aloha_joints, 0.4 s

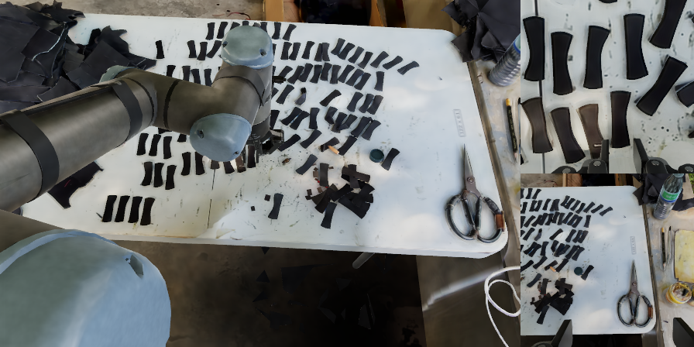R joints -71 -54 -112 -76 81 17, 380 -358 413, 49 0 -87, 0 -100 0, 88. L joints -103 -116 -103 -54 90 -15, 536 45 29, -4 0 -100, 4 -100 0, 25. Camera 147 1 753, 43 3 -90, 6 -100 0
[-1.794, -2.017, -1.792, -0.942, 1.563, -0.266, 0.28, -1.241, -0.939, -1.957, -1.333, 1.419, 0.289, 1.00]

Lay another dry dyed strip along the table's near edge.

[-1.797, -2.024, -1.790, -0.939, 1.562, -0.268, 0.28, -1.241, -0.939, -1.957, -1.333, 1.419, 0.289, 1.00]
